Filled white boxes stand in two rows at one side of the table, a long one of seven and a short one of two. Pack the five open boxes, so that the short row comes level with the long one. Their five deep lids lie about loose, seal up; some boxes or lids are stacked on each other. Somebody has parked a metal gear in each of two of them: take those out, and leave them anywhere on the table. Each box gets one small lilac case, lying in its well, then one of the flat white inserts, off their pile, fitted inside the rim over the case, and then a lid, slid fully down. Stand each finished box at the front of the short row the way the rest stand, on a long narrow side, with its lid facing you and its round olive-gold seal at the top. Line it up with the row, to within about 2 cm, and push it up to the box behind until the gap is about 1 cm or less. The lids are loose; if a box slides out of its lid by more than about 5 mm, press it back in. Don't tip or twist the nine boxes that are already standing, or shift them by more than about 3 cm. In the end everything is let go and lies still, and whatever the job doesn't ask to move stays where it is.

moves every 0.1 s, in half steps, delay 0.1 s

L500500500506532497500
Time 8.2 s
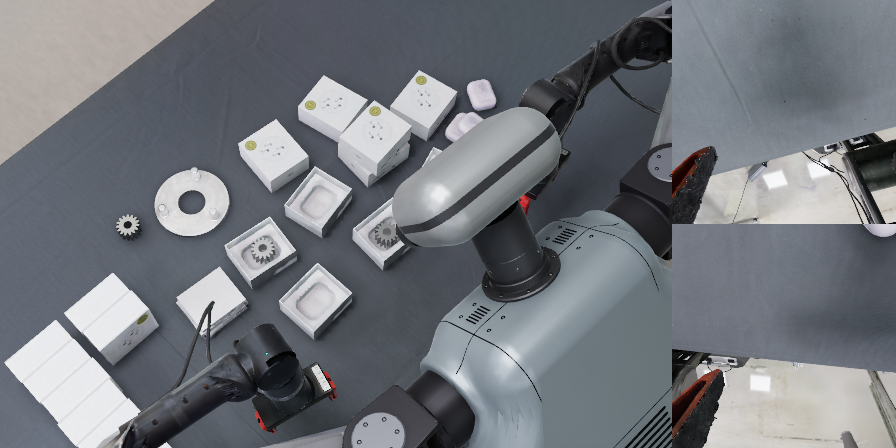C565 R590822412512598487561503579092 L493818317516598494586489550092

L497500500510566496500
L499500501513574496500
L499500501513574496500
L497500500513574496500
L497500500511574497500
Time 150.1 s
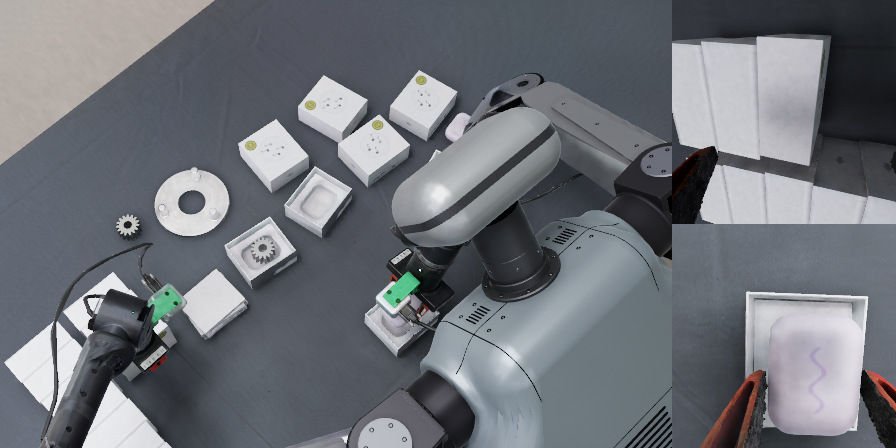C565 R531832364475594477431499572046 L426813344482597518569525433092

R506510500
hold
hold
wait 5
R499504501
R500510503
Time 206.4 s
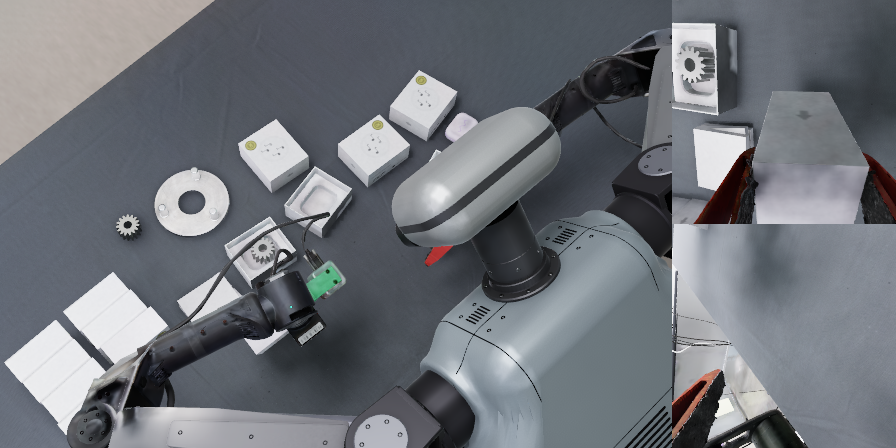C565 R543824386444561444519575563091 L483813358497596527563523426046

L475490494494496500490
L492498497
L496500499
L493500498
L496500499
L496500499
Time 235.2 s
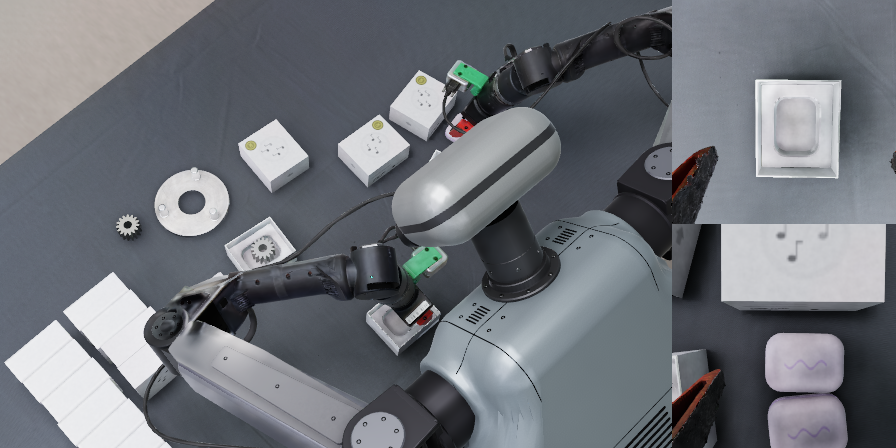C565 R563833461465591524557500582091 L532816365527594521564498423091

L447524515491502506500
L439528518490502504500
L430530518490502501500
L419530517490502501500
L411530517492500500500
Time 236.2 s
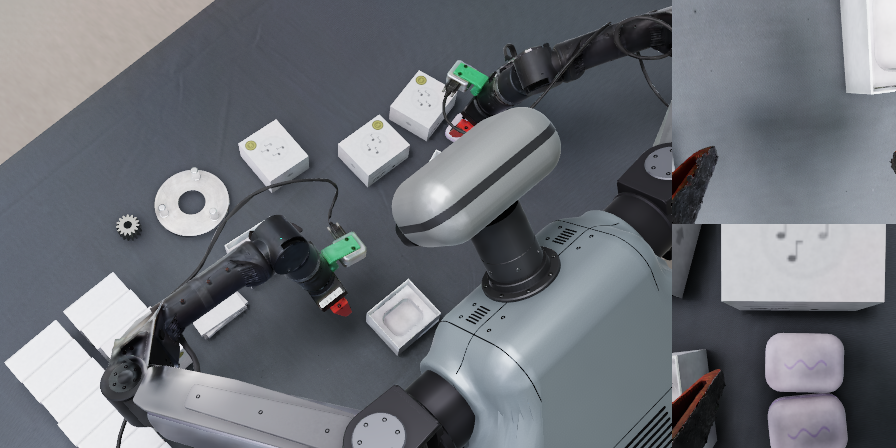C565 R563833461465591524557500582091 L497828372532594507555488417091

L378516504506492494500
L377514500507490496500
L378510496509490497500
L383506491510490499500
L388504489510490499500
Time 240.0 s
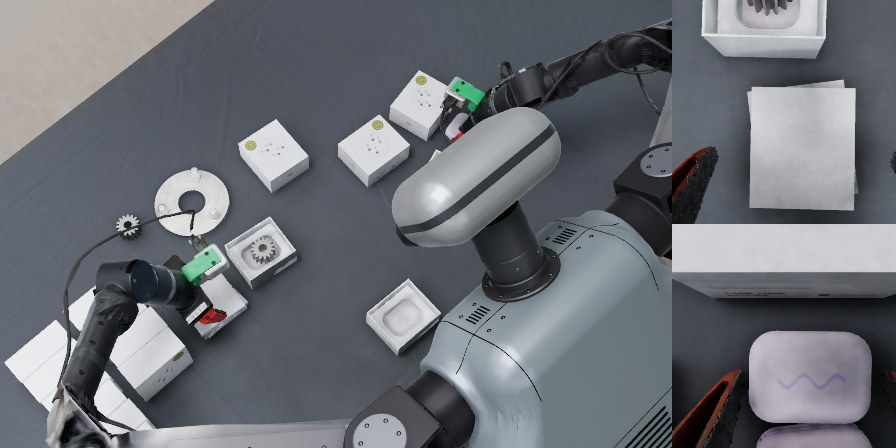C565 R563845462466591525558499582062 L450831371534590526561499421091

R497502497500498500460
R497500497500500500460
R499500499500500500460
R499488499
R499476499
R501472501
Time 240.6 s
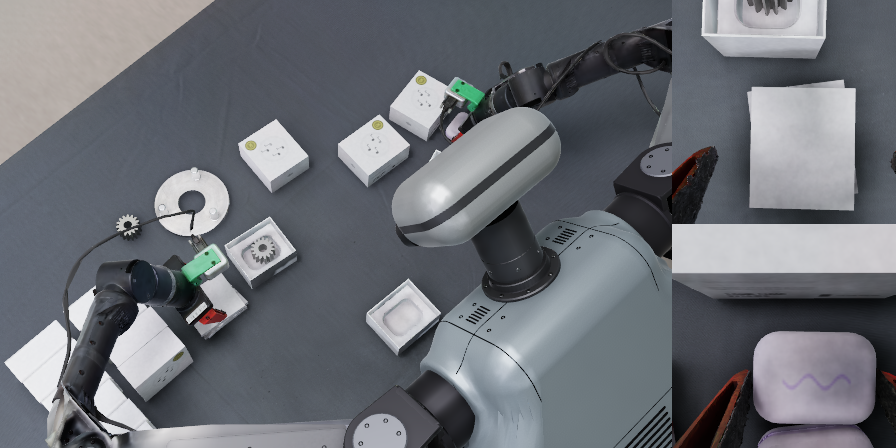C565 R563845461466591524558500582062 L450831371534590526561499421091

R497466506
R500462508
R500460508
R498460507
R500460508
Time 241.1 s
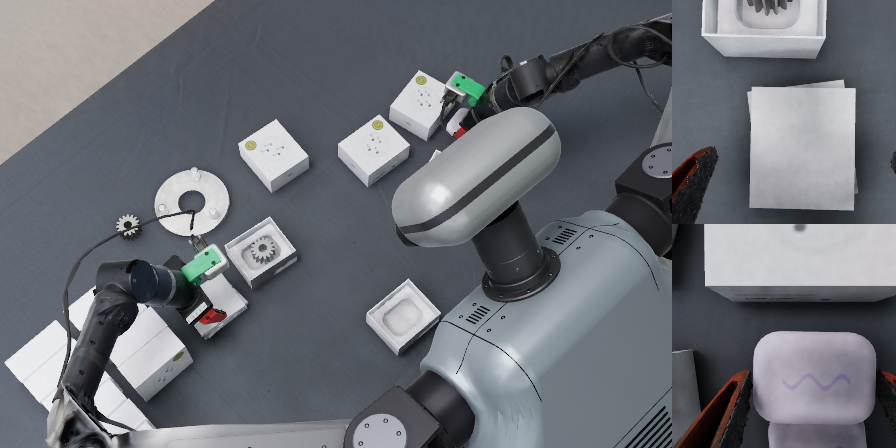C565 R563838461466591524557500582062 L450831371534590526561500421091

R500460508
R500462508
R501474507517460492490
R500486506531420481490
R501492504536408476490
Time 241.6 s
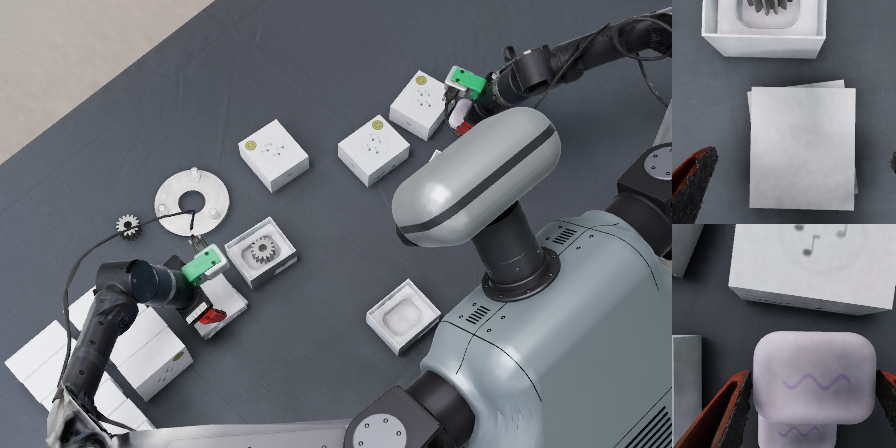C565 R563833461466591524530486594062 L450831371534590526561500421091

R500494503536408476490
R499494504536410476490
R500494503536410476490
R497494503521448488490
R499494501506488497490
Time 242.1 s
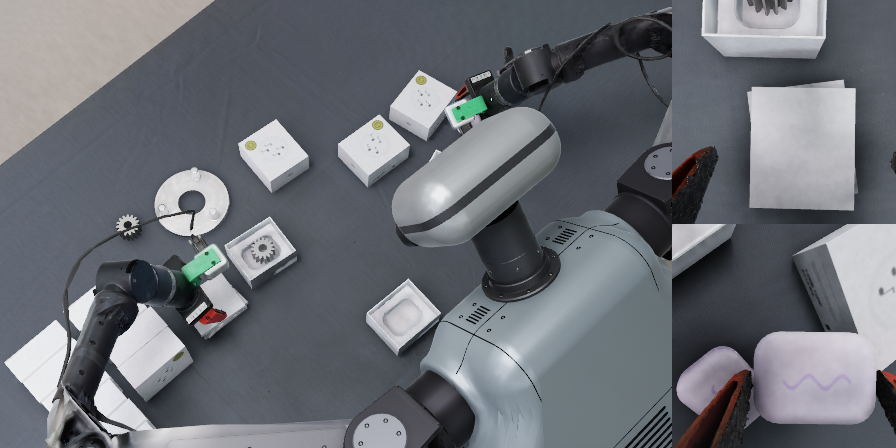C565 R563833461466591524454462580062 L450831371534590526561500421091

R500494503
R500494503
R499494504
R497494503
R499494501
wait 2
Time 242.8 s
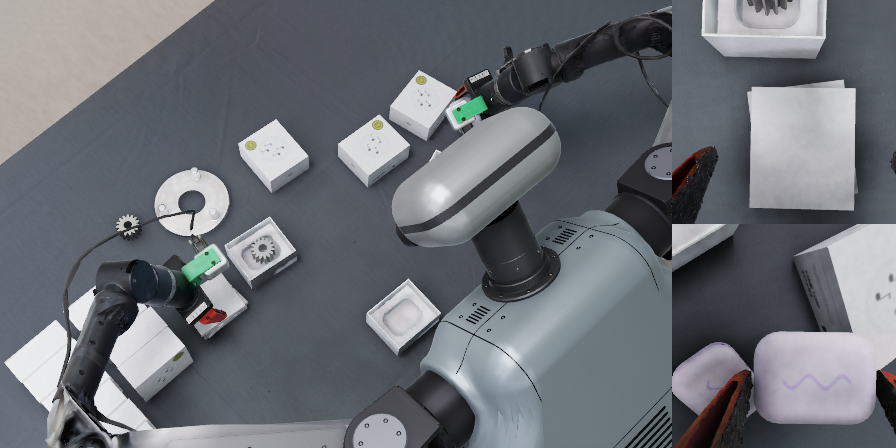C565 R563832461466591524454461580062 L450831371534590526561500421091

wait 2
R489494489499496499490
R455480457492482494490
R422458420486464489490
R399438394486448489490
R407430398487446490490
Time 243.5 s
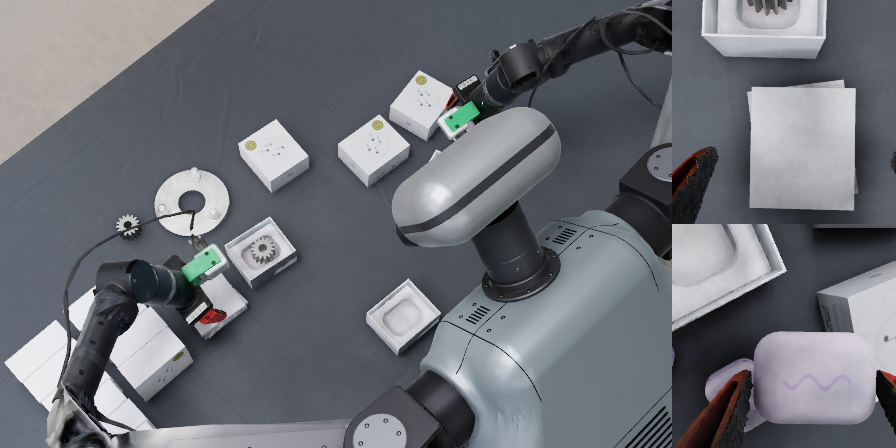C565 R555827449472595510436473572062 L450831371534590526561500421091

R436446428493462493490
R464470468500482500490
R483490491501494501490
hold
hold
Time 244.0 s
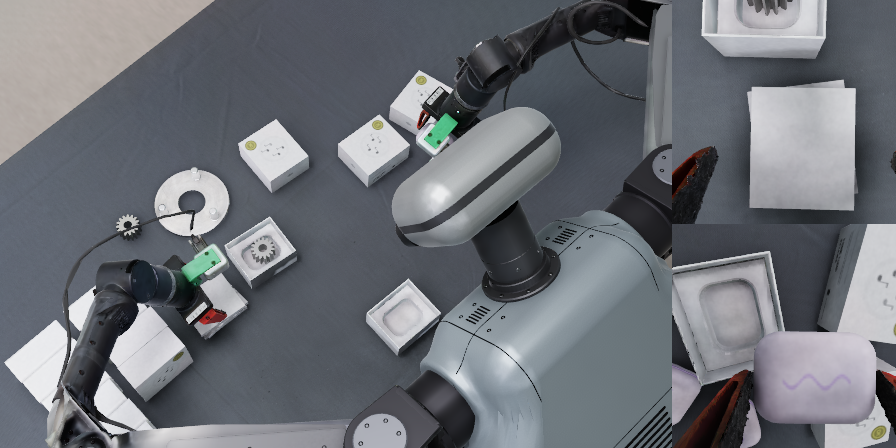C565 R546820440473596502424477561062 L450831371534590526561500421091

hold
R496504493499496499490
R483514469496482493490
R466526430493462487490
R448538392489444483490
R440544355483428480490
R440542327479416479490
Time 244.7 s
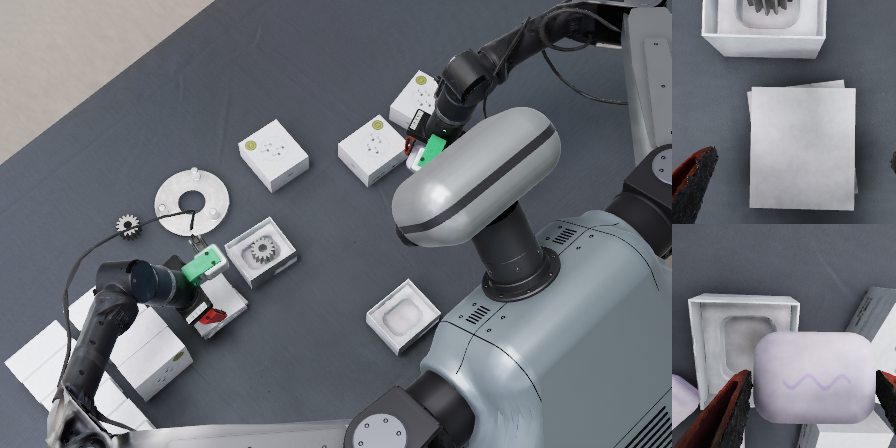C565 R540825424486598490405490530062 L450831371534590526561500421091

R444534306475410480490
R456524294472408483490
R470512297472410486490
R483500310475416488490
R494492336476428490490
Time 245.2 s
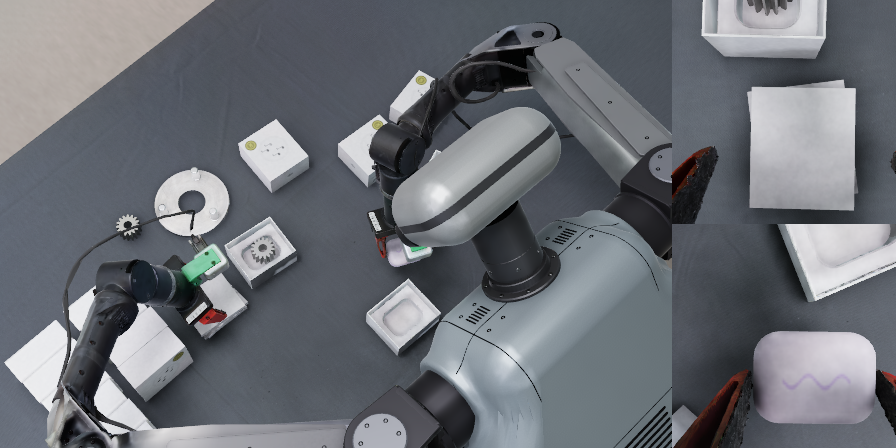C565 R532829383516594471410502457062 L450831371534590526561500421091

R500490368479444493490
R500492414486466497490
R501498458493486498490
R500500486
R501502496
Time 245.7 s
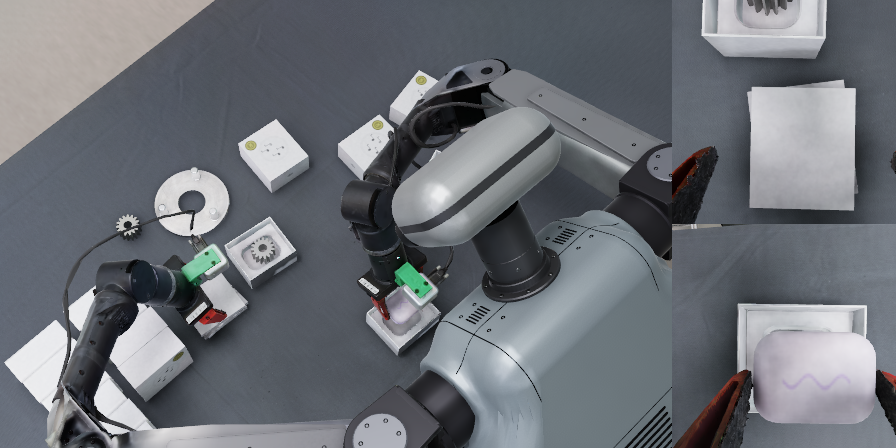C565 R532828365527591468425499434062 L450831371534590526561500421091

R503502497
R503502497
R503502497
R503502497
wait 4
R500510500
R500530500501500501490
R501536499
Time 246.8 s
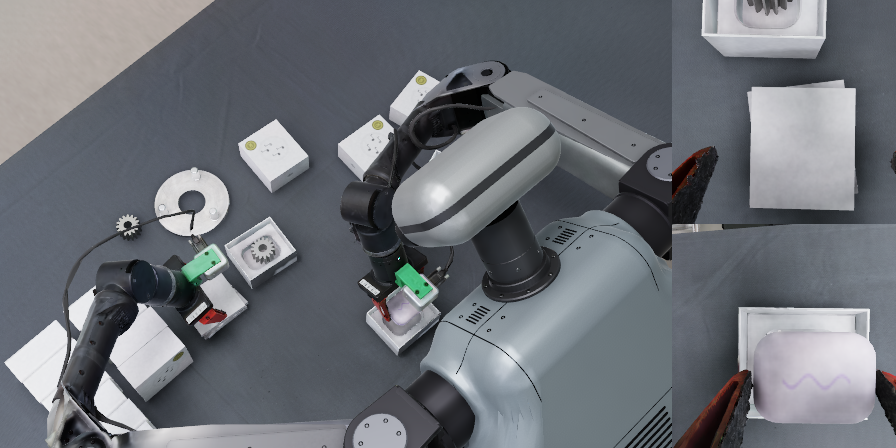C565 R532830365527591468425499434062 L450831371534590526561500421091

R504522496
R503508497
hold
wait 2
R500504503
R500510503
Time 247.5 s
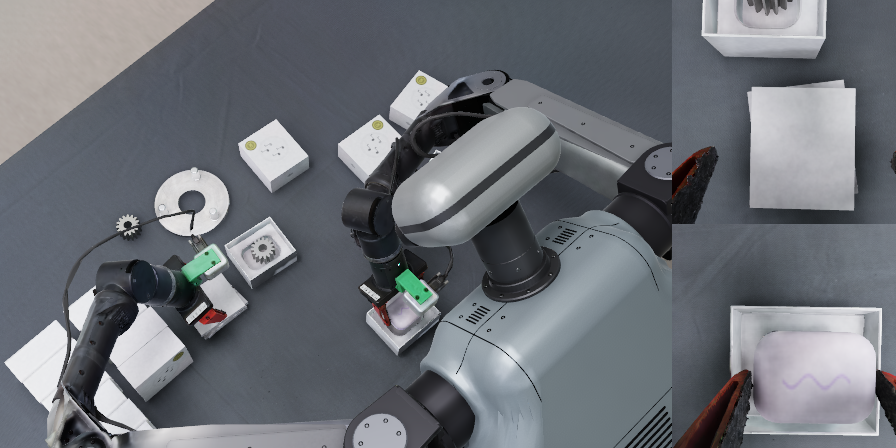C565 R532833364527591468425499434062 L450831371534590526561500421092

R501514504
R503514503
R501516501
R501516499
R501518499
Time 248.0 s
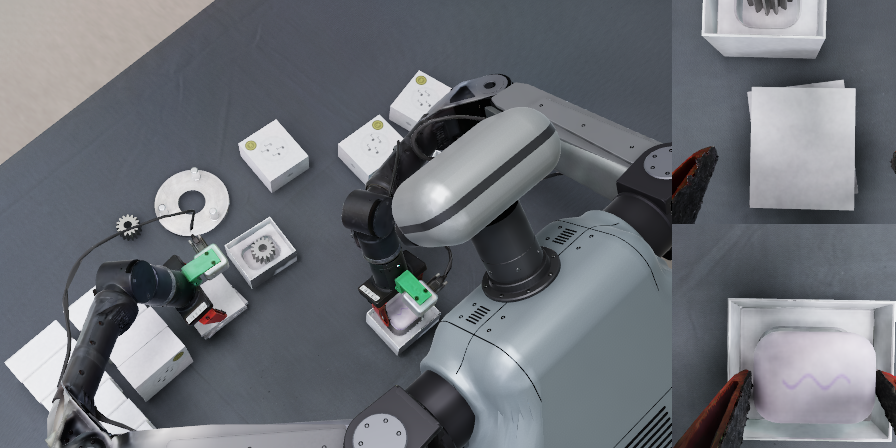C565 R532836365527591468425499434062 L450831371534590526561500421092

R501516499
R501516499
R501516499
R501512499501502501514
R501504499501502501507
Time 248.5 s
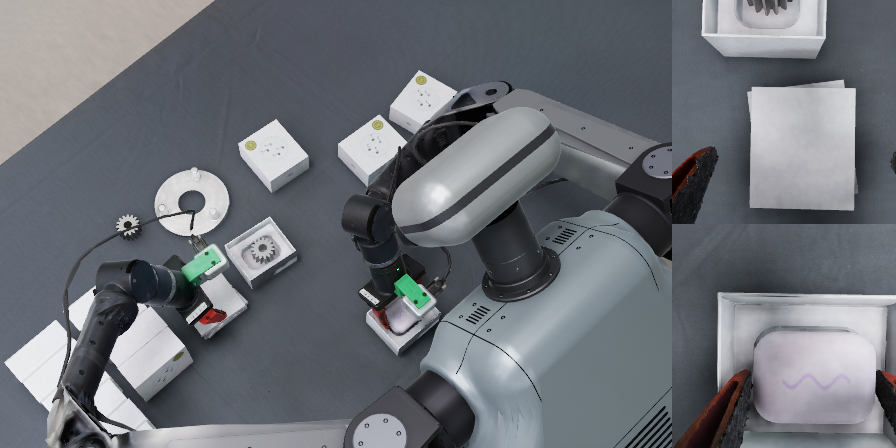C565 R532840365526591468425499434062 L450831371534590526561500421092

R503500500500500500505
hold
hold
hold
R501488501
R500476500
